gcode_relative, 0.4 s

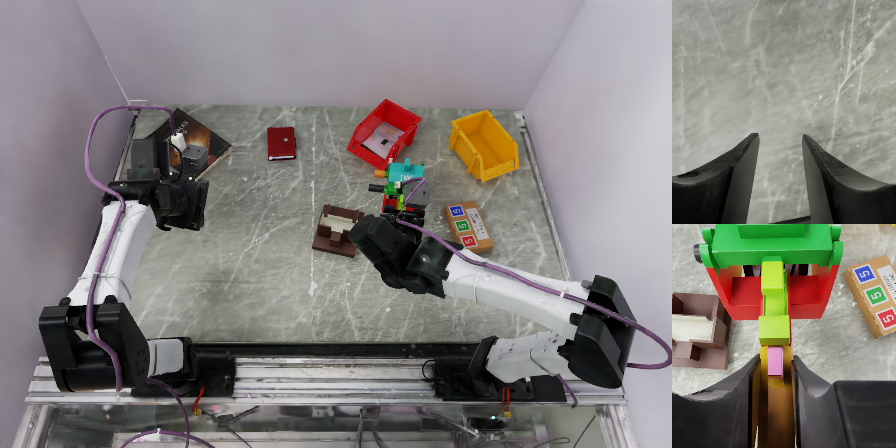R 262 -126 173, 88 -16 -44, -16 -99 4, 24. L 297 303 150, 54 -14 -83, -24 -97 0, 37. Camera -200 28 953, 52 -3 -85, 0 -100 3

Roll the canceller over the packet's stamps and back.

T1 G91 G1 X-10.8 Y-43.6 Z2.2 A0.0 B1.7 C2.8 S0.0
T2 G91 G1 X0.0 Y0.0 Z0.0 A0.0 B0.0 C0.0 S38.3
